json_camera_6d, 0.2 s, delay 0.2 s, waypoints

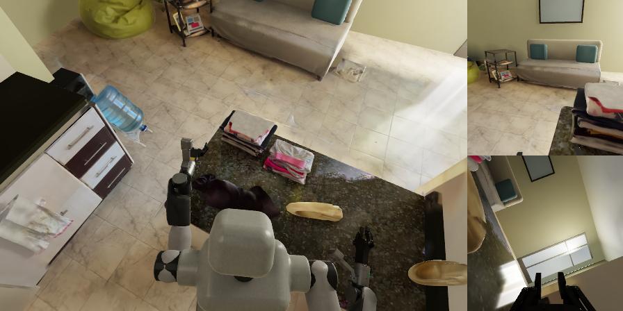R 547 311 992, 32 -86 40, 31 -30 -90, 21. L -175 -55 1175, 15 -66 74, 99 14 -8, 70. Camera 1135, 2 -54 -84
{"right": {"position": [0.547, 0.311, 0.992], "rotation": [-0.894, -0.416, -0.168, 0.310, -0.302, -0.901], "gripper": 0.021}, "left": {"position": [-0.175, -0.055, 1.175], "rotation": [0.052, -0.739, -0.671, 0.987, 0.141, -0.079], "gripper": 0.070}}

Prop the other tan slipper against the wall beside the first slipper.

{"right": {"position": [0.537, 0.303, 0.998], "rotation": [-0.895, -0.413, -0.169, 0.312, -0.308, -0.898], "gripper": 0.022}, "left": {"position": [-0.175, -0.055, 1.175], "rotation": [0.052, -0.739, -0.671, 0.987, 0.141, -0.079], "gripper": 0.070}}
